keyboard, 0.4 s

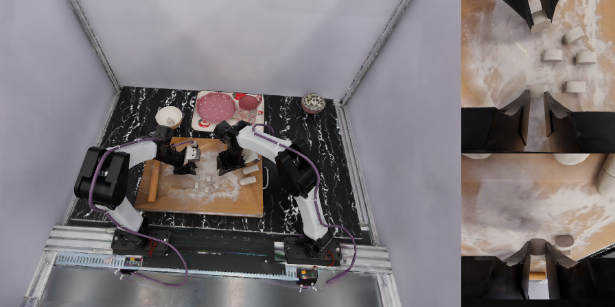R -17 882 437, -12 99 -7, 33 -2 -94, 19. L -122 879 440, 80 60 -2, -4 2 -100, 18. Camera 934, 2 86 51, 100 -2 0

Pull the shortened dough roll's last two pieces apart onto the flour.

R> f11 x19 L> f12 w1 x18
